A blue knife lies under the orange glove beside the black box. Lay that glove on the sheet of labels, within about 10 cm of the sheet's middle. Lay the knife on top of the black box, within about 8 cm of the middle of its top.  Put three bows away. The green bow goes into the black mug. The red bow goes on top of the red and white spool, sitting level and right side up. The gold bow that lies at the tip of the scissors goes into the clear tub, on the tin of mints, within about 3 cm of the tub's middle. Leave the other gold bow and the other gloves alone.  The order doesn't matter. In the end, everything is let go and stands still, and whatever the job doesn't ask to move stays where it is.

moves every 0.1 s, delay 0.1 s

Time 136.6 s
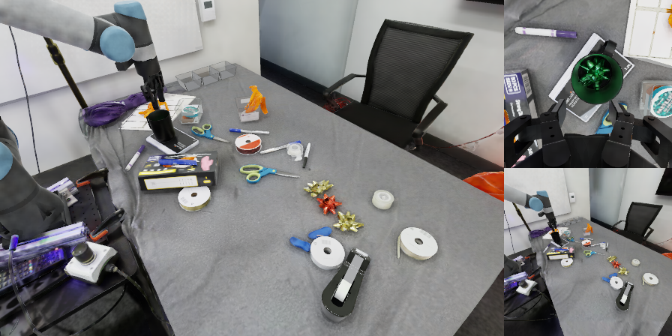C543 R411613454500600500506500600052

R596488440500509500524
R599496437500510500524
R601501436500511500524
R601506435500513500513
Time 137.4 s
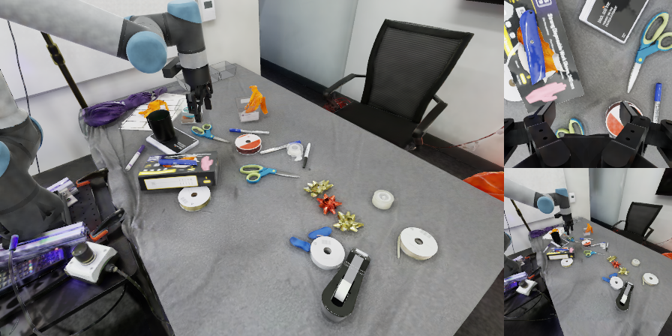C543 R461612423500600500525500597076

R601517436500516500500
R601519436500516500500
R601521436500516500500
R600522436500515500500
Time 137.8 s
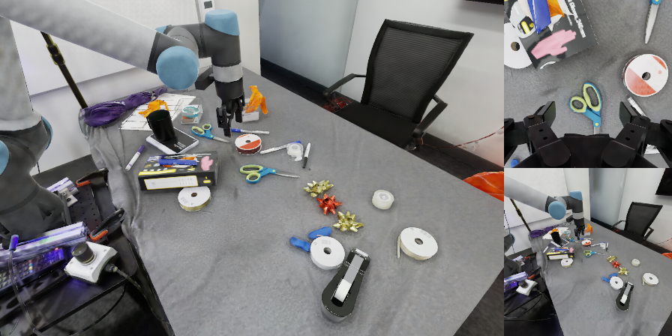C543 R485616408500600500538500593076

R600524436500515500500
R600526436500514500500
R600527436500514500500
R599530436500513500500
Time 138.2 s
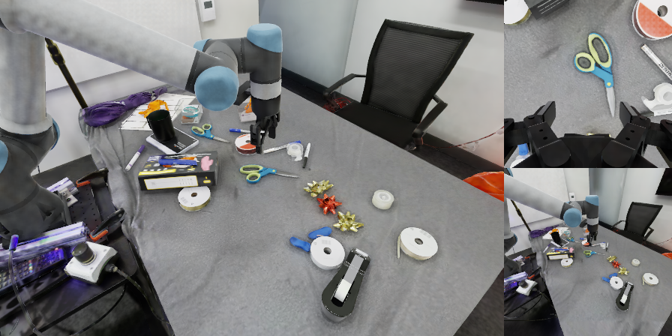C543 R509621393500600500549500587076

R598532437500512500500
R592533441500511500500
R586534445500510500500
R572533453500508500500
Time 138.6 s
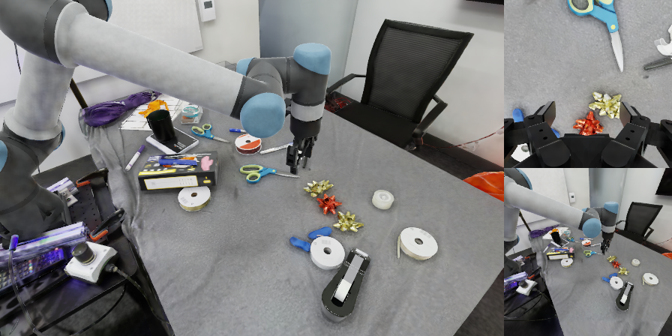C543 R532628378500600500557500582076

R561532461500506500500
R543528472500504500500
R530525481
R518518488
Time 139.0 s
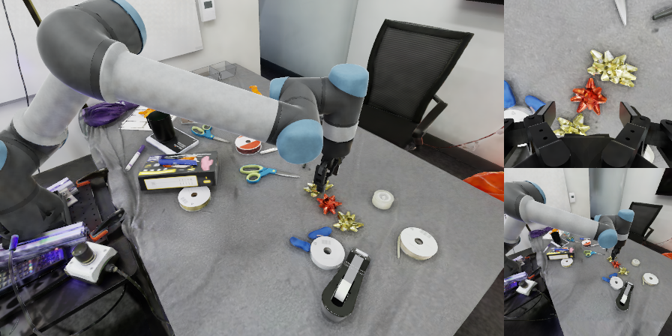C543 R545635370500600500561500580076

R510512494
R505508497
R502505498
R501503499
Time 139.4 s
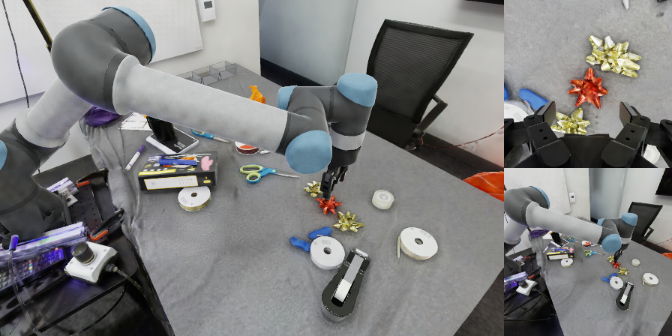C543 R548638368500600500561500579076

hold
hold
hold
hold
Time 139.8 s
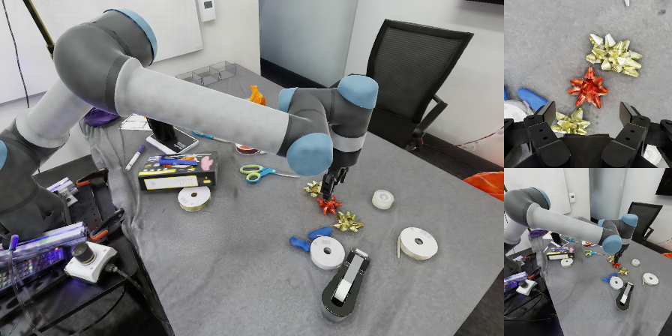C543 R548638368500600500561500579076

hold
R499506501
R499513501
R498528502
R498542502
R498547502
R498548502
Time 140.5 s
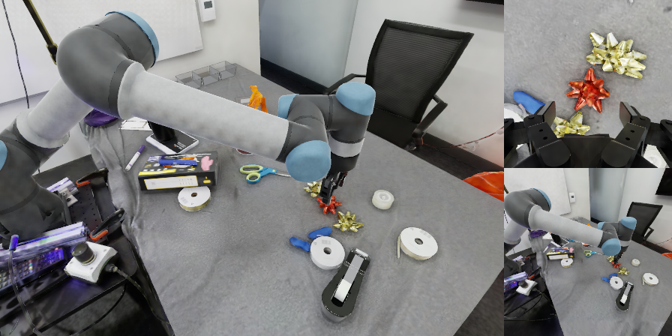C543 R548645368500600500561500579076

R498540502
R498531502
R499521502
R499513502
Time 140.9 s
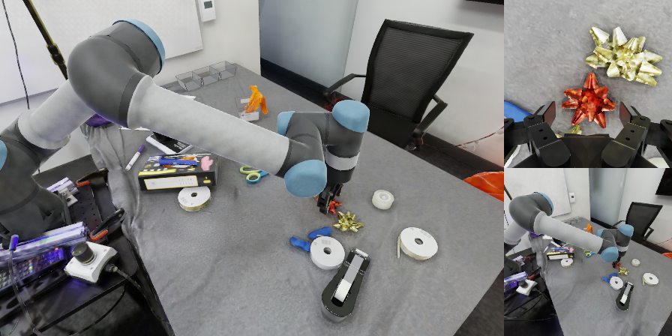C543 R547654368500600500561500579076

R499508502500500500460
R499505502500500500460
R499504502500500500460
R499503502
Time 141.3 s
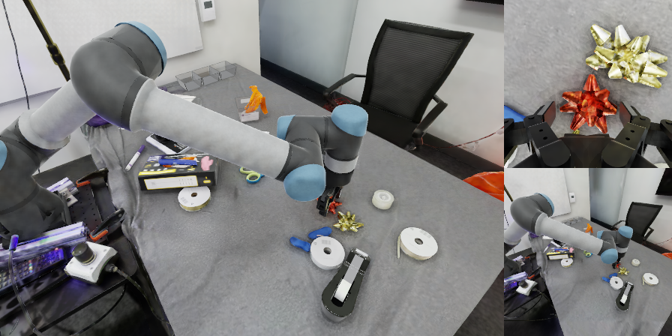C543 R547655368500600500561500579065

R499503502500500500460
R499502502500500501460
R499502502500500501460
R499502502500500501460
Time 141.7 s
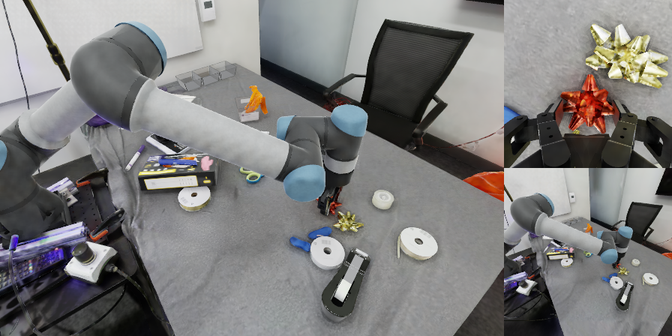C543 R547655368500600500561500579057

R499502502
R499502502
R499502502
R499495502
R499488502
R496473505
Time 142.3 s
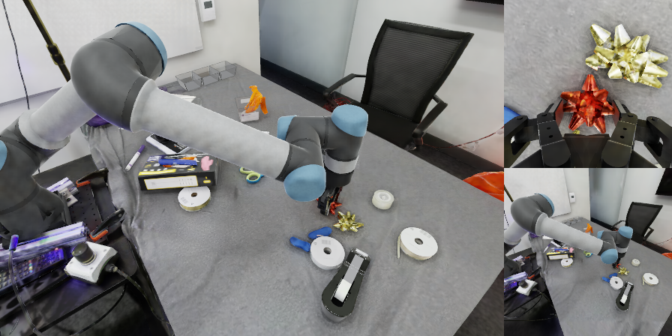C543 R547655368500600500562500579057

R494459509
R481449526
R468444542
R453447561
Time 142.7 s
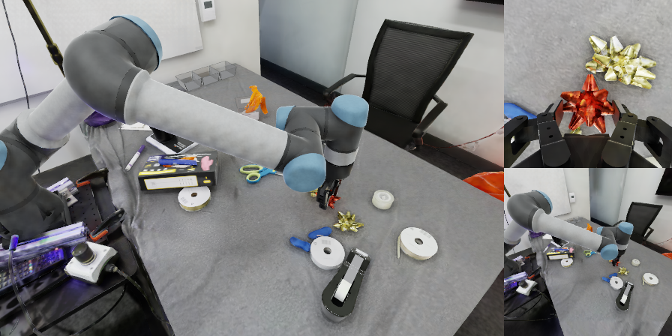C543 R545648370499600500562501579057

R442452574
R435460584
R431467589
R428474592
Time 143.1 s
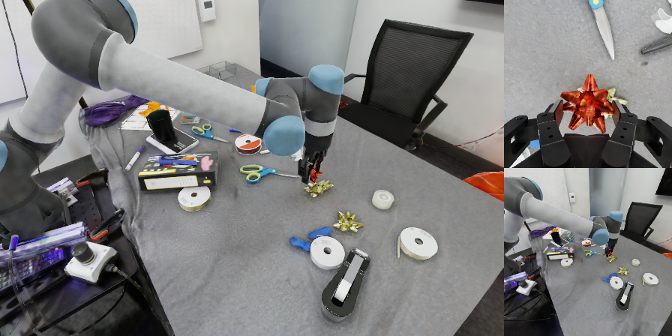C543 R531637389499600500562501579057

R426480593
R426486594
R425490594
R427496593
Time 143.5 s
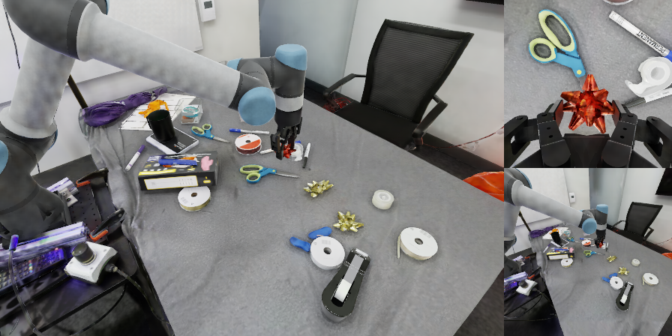C543 R516633408499600500562501579057

R428501591
R433509584
R439515577
R451524562
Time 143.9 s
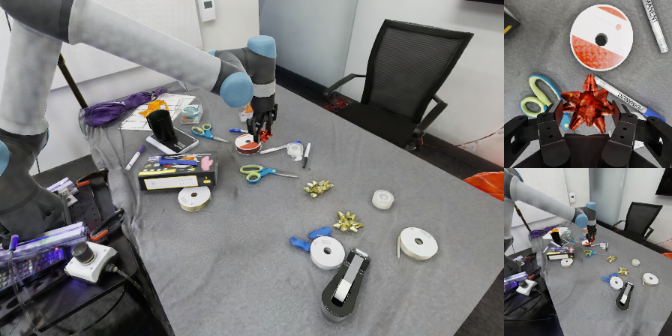C543 R497635432499600499561501579057

R461532549
R474535532
R484537520
R491531511
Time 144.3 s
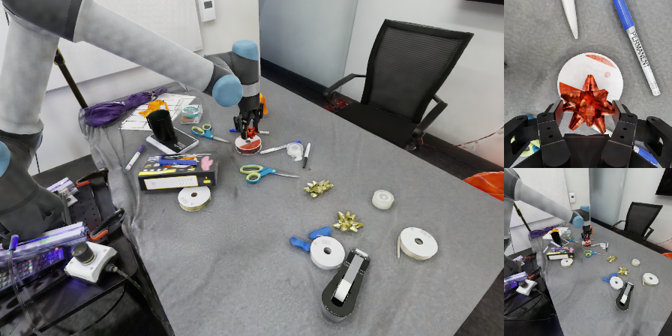C543 R489641442499600500561501579057

R495525506
R497516504
R498510502
R499505502500499500515
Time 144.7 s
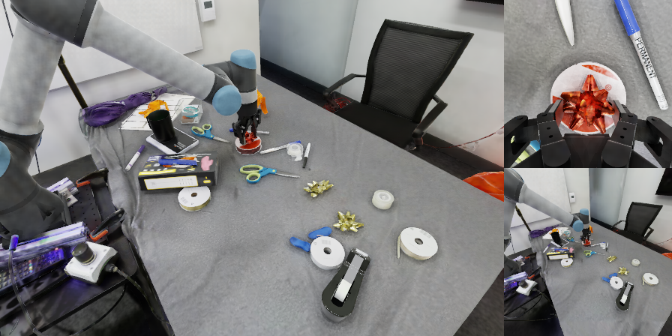C543 R488648444499600500562501579057

R499502502500499500515
R499501502500499500515
R499501502500500500515
R499501501500500500515
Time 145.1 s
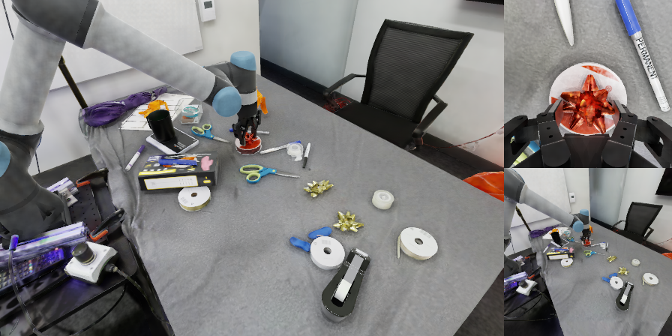C543 R488649444500600500561501579064

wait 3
R500493501
R500486500
R501471499
R502455499
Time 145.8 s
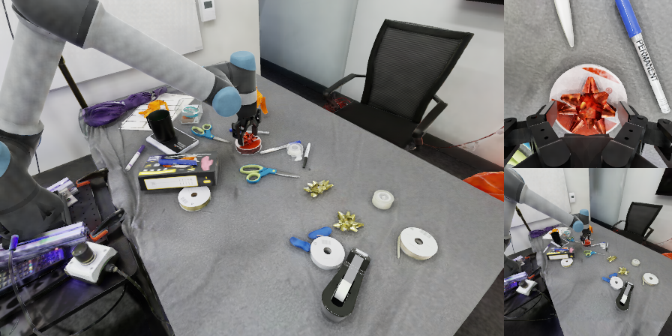C543 R487648444499600499561501579072

R515447486500493499500
R527442474501487499500
R545448455501477499500
R559454439501470499500
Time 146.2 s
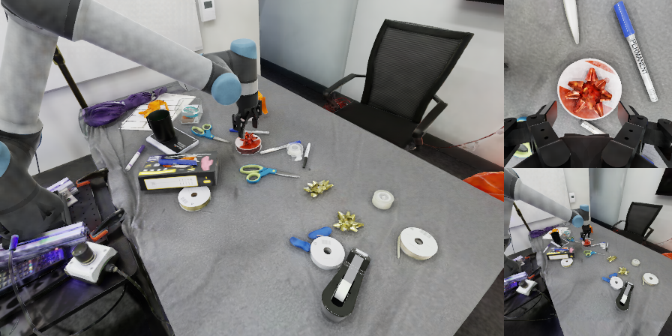C543 R489638442499600499557501582072

R570465427500462499500
R577474419500456499500
R580484414500451500500
R582492412500448500500
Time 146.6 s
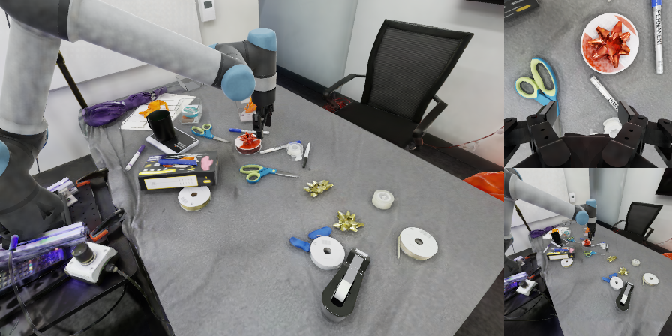C543 R507629424500600500526500596072

R582500411500446500500
R581505411500445500500
R576511417500447500500
R571516422500449500500
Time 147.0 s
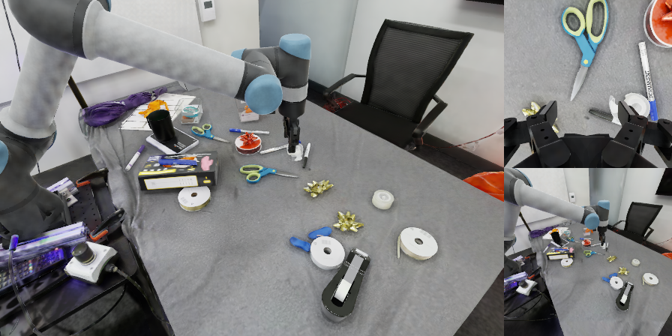C543 R526629404500600500481500598072

R559520434500453500500
R549524444500457500500
R535523460500466500500
R523521472500474500500
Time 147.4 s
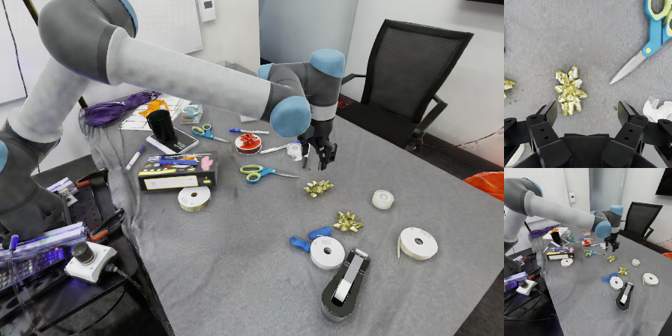C543 R539635390500600500446500584072

R514515482500484500500
R508509489500491500500
R505504493500495500500
R503501495
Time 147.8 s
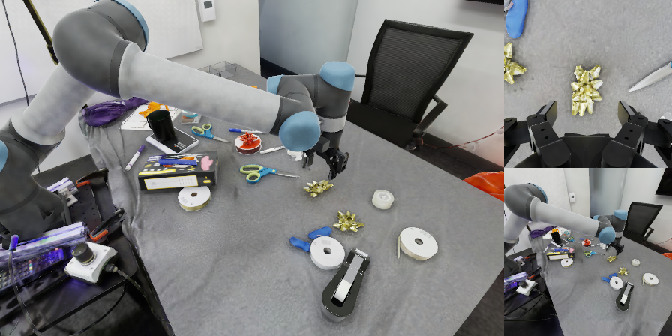C543 R542638386500600500435500576072

R503500495
R502499496
R502499496
R501499497
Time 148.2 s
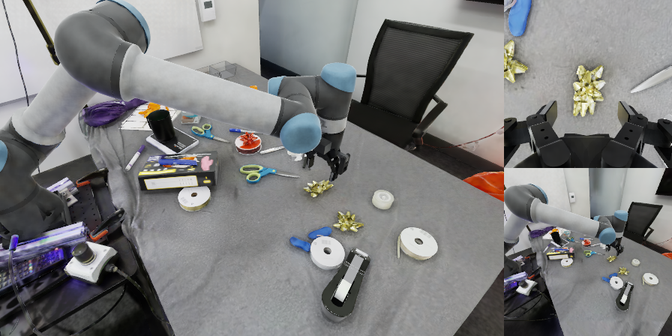C543 R543639386500600500434500575072

R500499498
hold
hold
hold
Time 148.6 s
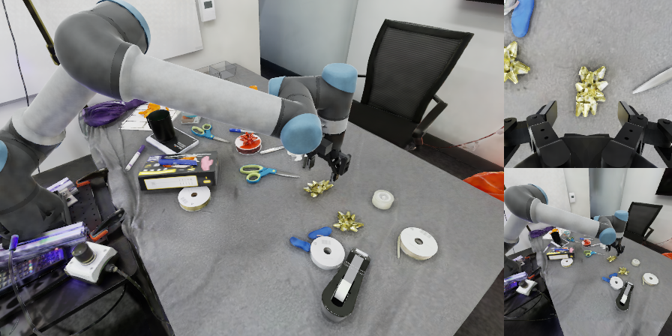C543 R543639385500600500434500575072

hold
R499507502
R498514503
R498528503
R497542504
R497546504
R498547504
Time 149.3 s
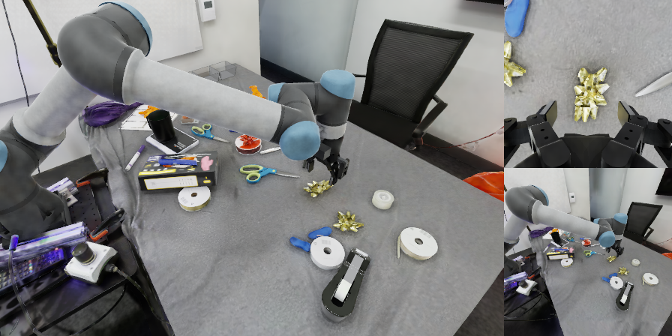C543 R543645385500600500434500575072

R498539504
R498530504
R499521503
R499513503
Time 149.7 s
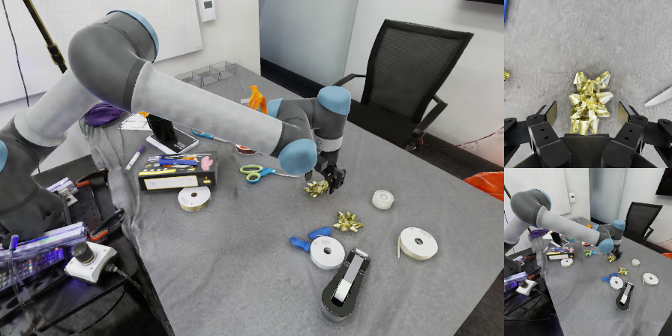C543 R542653385500600500434500575072

R499509503500499500460
R499506503500499500460
R499504503500499500460
R499503503
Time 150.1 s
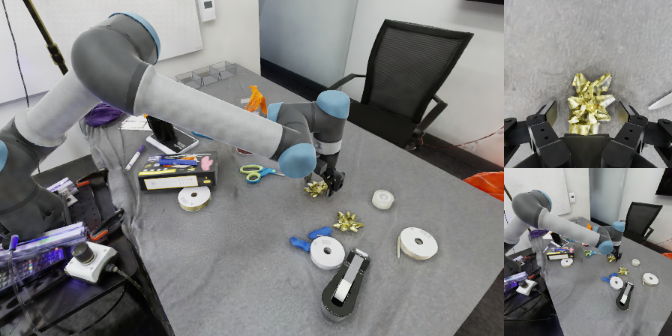C543 R542655385500600500434500575061

R499502502500500500460
R499501502500500500460
R499501501500500500460
R499500501500500500460
